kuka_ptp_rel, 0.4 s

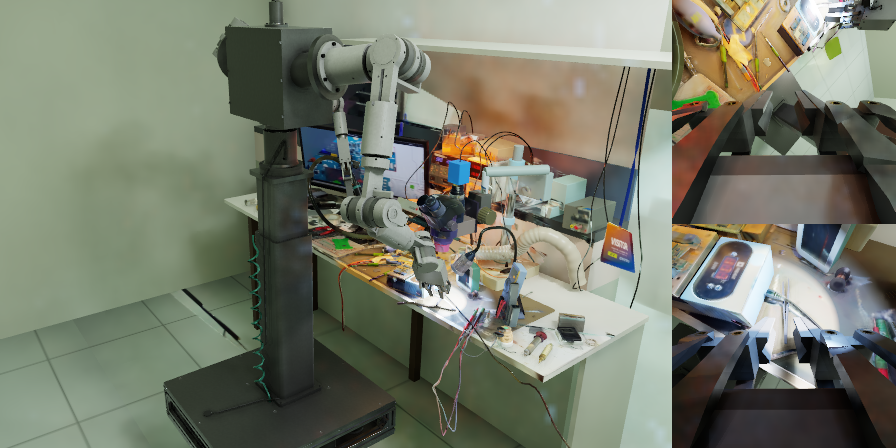R joints 74 -92 -79 -73 55 26 -62, 416 -332 45, 56 31 -77, 48 -88 0, 21. L joints 31 59 -4 -106 -72 50 -49, 401 113 269, -17 -46 -87, -57 -67 47, 26. Torso joints 176. Base. Camera -862 -1522 907, 56 76 -34, 81 -59 0

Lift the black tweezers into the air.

R: PTP_REL {A1 0.57, A2 0.27, A3 -0.39, A4 1.10, A5 0.69, A6 -0.55, A7 -0.46}
R: GRIP(20.7)
L: GRIP(25.0)
